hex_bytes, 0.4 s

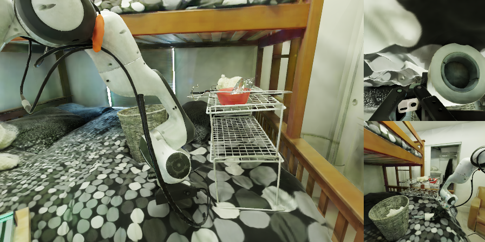R -88 471 722, -22 59 78, -96 0 -27, 62. Camera 513, 0 30 95, 100 2 0

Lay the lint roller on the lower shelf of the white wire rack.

77082877484B8C487FC11
